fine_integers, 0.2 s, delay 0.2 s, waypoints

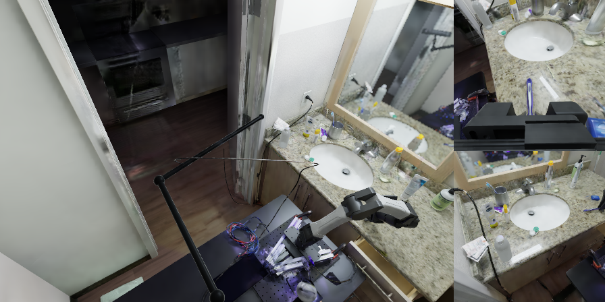R 359 -97 26, 30 72 -62, 86 -48 -15, 17. Camera -613 -234 1185, 39 58 -72, 83 -56 0
35871,-9682,2649,-21339,-11465,-8987,1652

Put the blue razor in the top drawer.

32396,-13974,6149,-25397,-5480,-6685,0
